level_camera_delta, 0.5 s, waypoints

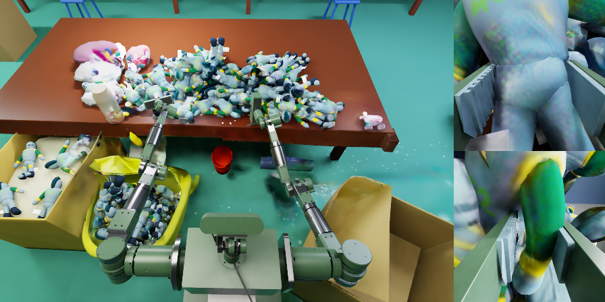R 121 991 1035, -9 34 94, 2 -94 35, 23. L -430 1039 1094, -26 59 77, 94 -1 33, 52. Camera 1384, -2 82 57, 100 2 0

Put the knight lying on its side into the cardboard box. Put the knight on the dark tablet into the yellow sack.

R499462493509513525477 L494418491517499506460
